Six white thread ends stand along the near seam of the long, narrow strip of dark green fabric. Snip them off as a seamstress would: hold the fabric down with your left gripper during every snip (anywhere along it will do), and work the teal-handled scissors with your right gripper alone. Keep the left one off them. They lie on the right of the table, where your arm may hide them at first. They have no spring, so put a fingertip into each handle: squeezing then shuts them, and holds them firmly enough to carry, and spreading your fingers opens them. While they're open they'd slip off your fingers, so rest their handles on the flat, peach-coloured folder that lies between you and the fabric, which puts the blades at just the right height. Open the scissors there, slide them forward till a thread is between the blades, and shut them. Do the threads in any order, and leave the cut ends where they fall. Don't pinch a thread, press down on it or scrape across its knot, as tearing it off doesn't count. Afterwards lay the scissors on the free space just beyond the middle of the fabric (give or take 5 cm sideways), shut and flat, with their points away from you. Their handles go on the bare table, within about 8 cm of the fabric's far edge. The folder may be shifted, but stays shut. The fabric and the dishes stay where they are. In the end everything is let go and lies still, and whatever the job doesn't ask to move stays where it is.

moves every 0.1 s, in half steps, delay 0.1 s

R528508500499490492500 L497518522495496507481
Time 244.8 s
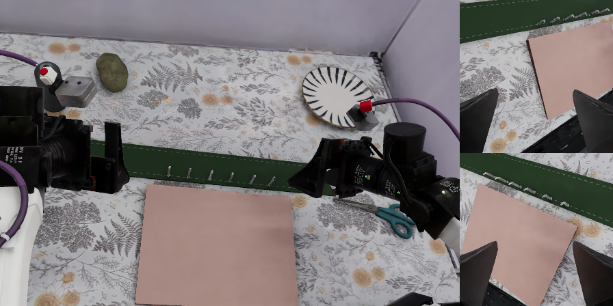C555 R571670362445561557583539539090 L484665348544566561589460480091

R558516502498478482500 L494536542488492514481
R559516500498476482500 L494536544490492515486
R565514499499470480495 L490534561494488517480
R559506494501464480495 L484522574501486520481
R571502498503462480500 L484526587501486520486
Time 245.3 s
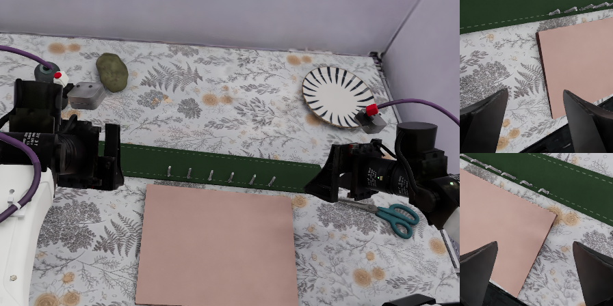C555 R583676363447569550584532544087 L483675352536577552593465487054

R581506499503462480488 L483530595501486520480
R579510495501458480488 L481528598503484521481
R578512492501456480491 L482524599505486523486
R578510492501454480487 L484524601505486523479
R578512490501454480487 L484528599505486523481
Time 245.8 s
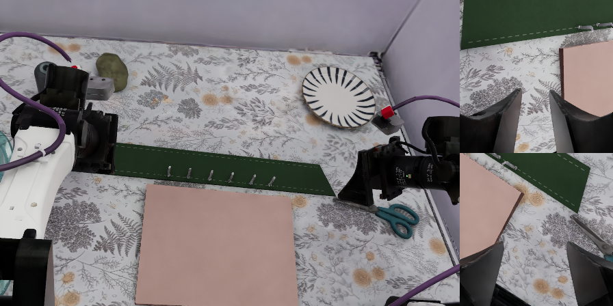C555 R601680364451577540580522556072 L482687364523586546597477494029

R578510490501456480491 L483530595503484521486
R580512491500456482487 L484536589501484520484
R580510493500456482488 L487540583501486520485
R581512495500458482491 L487542579501486520492
R581514495501458480487 L491540565501486520500
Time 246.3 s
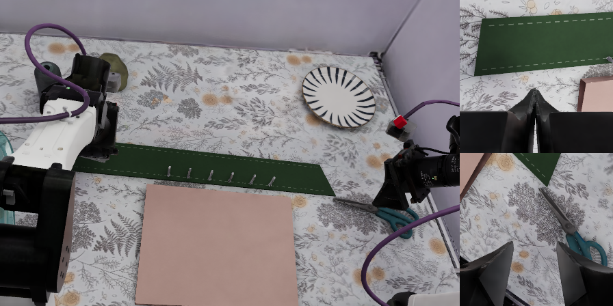C555 R618685364454584529570514570052 L480700376509591540599489502000

R586516494499460478487 L490536555501486522500
R588518492497462477491 L492530547503486523500
R586526494497462477494 L492512541506488517500
R578530492497464477495 L493496535509490509500
R566530493497468479500 L493482533511492506500
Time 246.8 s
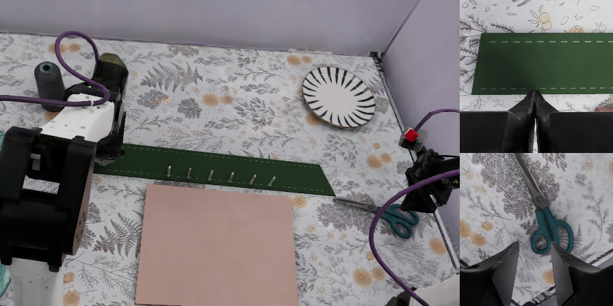C555 R635691365461590521557506582035 L479709379498594534600500506000

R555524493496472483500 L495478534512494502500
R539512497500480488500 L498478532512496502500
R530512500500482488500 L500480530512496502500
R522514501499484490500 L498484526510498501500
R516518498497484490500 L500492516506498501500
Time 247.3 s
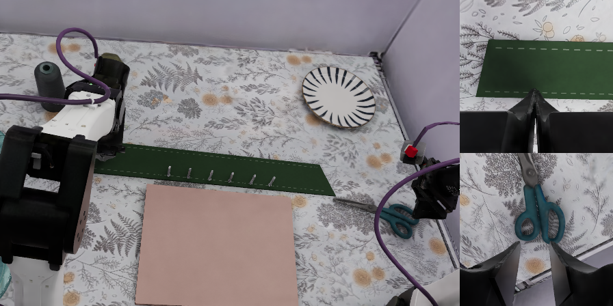C555 R642695364466593515547502588035 L478707382496592538600501508000

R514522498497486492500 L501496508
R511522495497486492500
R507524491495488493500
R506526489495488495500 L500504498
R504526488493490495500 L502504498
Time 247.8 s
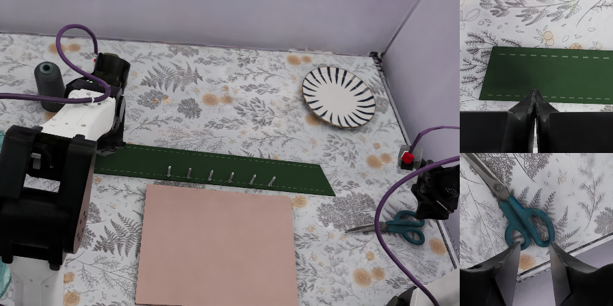C555 R645698365471595514541499591035 L478706383496592539600501509000

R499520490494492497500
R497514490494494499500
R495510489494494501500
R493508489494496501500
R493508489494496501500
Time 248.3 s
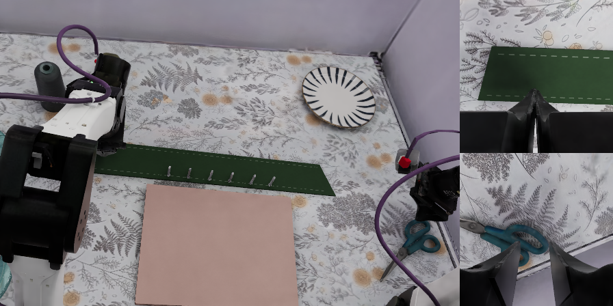C555 R646700365473595514539498592035 L478707383496592539600501509000

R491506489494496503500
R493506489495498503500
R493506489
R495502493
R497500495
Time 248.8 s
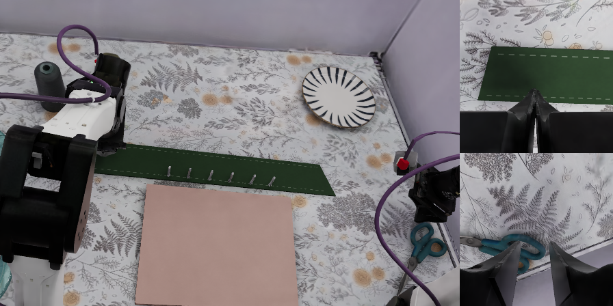C555 R645701364473595512538499593035 L478707383496592539600501509000

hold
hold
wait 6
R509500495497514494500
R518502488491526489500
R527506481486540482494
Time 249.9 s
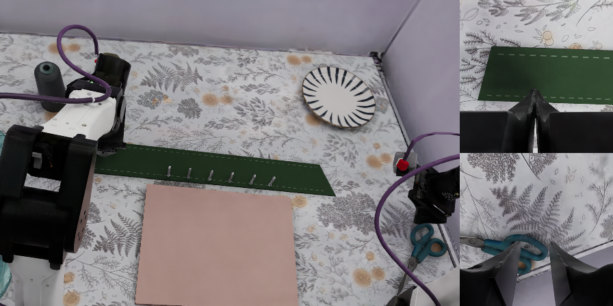C555 R645701363473596511539501592035 L478707383496592539600501509000

R537506477485548476494
R532504484491538479500
R534504486491538477500
R533504492493538477500
R533504494495536477500
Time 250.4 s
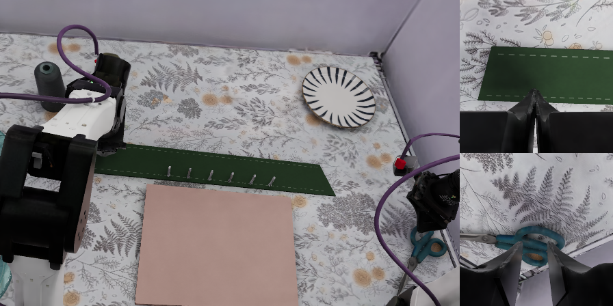C555 R648703359481598505556506582030 L478707383496592539600501509000

R529506496495538477495
R527508496493538477495
R524510499493538477500
R522512501495532479500
R520518501494526483500
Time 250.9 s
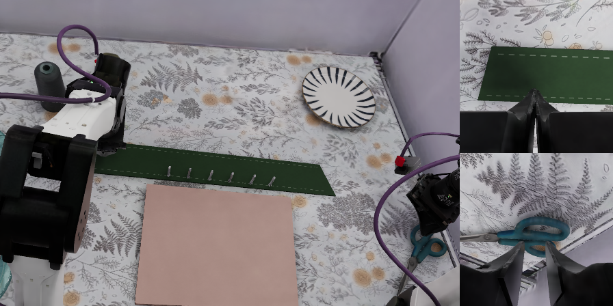C555 R651704357492600503571504570026 L478707383496592539600501509000

R516518502496520487500
R514514504497514490500
R511508506501510490500
R511506506501506492500
R511504506501506492500
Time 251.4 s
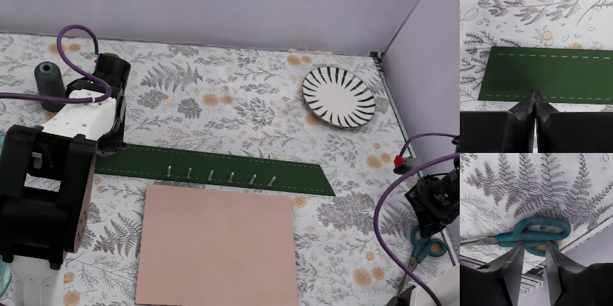C555 R651706356495600500576504565026 L478707383496592539600501509000

R511502508501506492500
R509502507501504492500
R507502505
R504502503
hold
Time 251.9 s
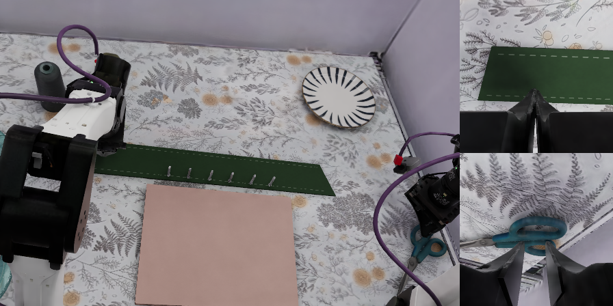C555 R653706357499600501578500563026 L478707383496592539600501509000

hold
hold
hold
R500512498
R500520500
R502524500
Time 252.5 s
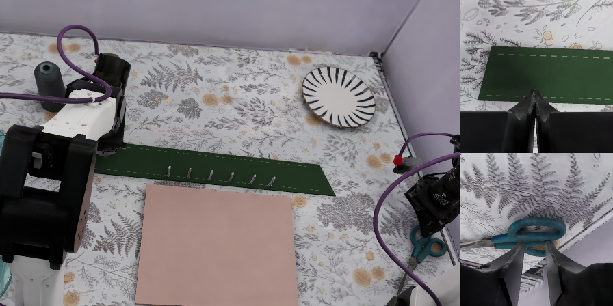C555 R653708357499600501578501563026 L478707383496592539600501509000

R504522503502502500500
R505518505
R505516505
R505520505
R505524507
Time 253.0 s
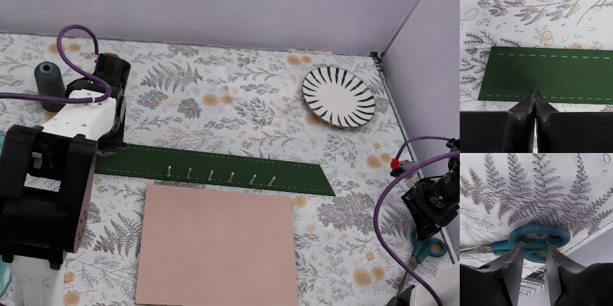C555 R653710357499600500578501562026 L478707383496592539600501509000

R505524507
R505524507
R505524507
R505524507
R505524507
R505524507
R505524507
R505524507
R505510509504502501492
R505496511504502501492
R507496511504502501494
R506496513
R506496513
R506496513
R506496513
R506496515
R506496513
R506496513
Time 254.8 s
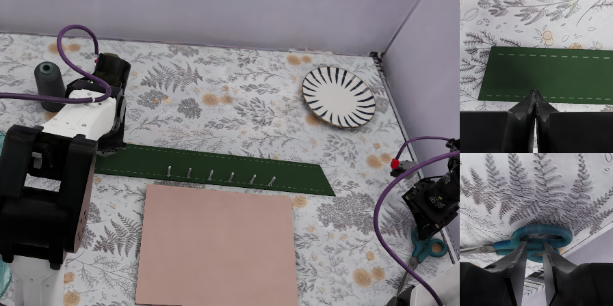C555 R652709357498600499579502562019 L478707383496592539600501509000

R505496511
R503498508
R501498506
R500496502
hold
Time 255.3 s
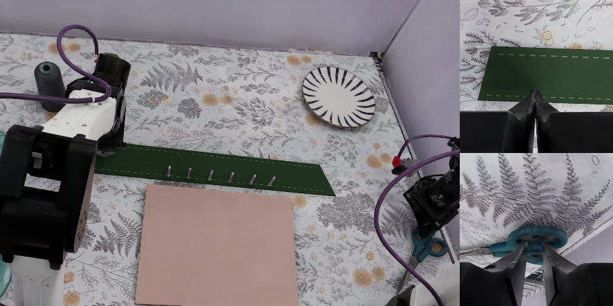C555 R653710358499600502579500561019 L478707383496592539600501509000

hold
hold
R499498496
R501498496
R499498496
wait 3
R500504500
R500510500
R500514500
R500518498
R498520498
R499520496
R497520494
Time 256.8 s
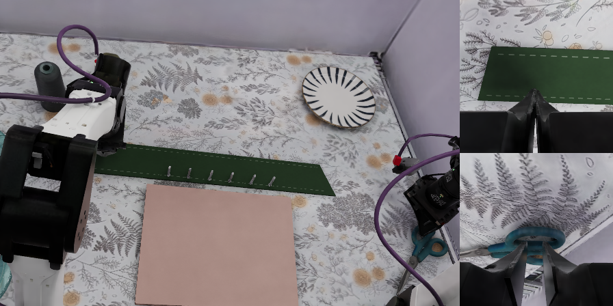C555 R654710359499600503579499561019 L478707383496592539600501509000

R497520494
R497520494
R497520492
R497520492
R495516491
R495518491
R495490491
R495464493
R492456487496484499500
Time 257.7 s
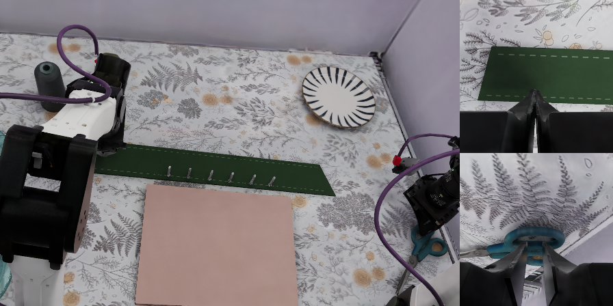C555 R654710359499600503579499561019 L478707383496592539600501509000

R490450485497468495500
R485454478497454492500
R482458469497446490500
R476472454493442489508
R474484442491442489508
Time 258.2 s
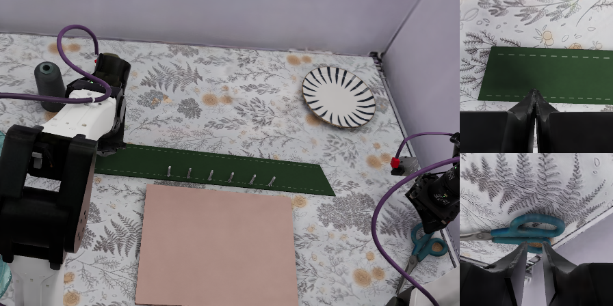C555 R652704357501600503567497574019 L478707383496592539600501509000

R476492440491440489518
R478494442491440489513
R479496447492440487522
R480500451492442487514
R487500462493456491509
